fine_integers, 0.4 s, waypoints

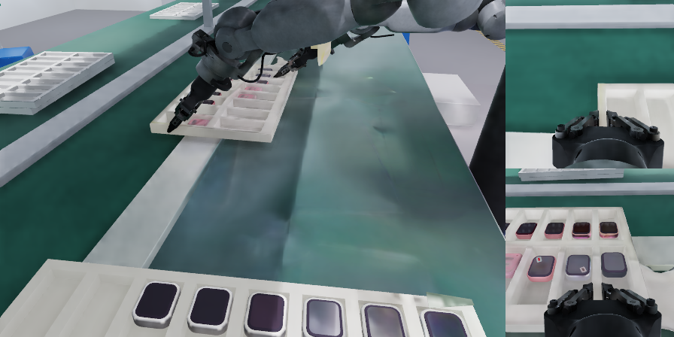R 591 -293 40, 79 1 -61, 1 -100 0, 14. L 772 137 41, 65 0 -76, 1 -100 1, 13. Camera 408 864 425, 19 -82 -54, -98 -22 -1
59066,-29311,3984,-28167,-149,-13832,1435,77204,13744,4103,29441,139,10773,1308

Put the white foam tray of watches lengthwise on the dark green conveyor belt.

59288,-28980,3290,-28119,-193,-13844,0,77519,13972,3501,29513,128,10806,0
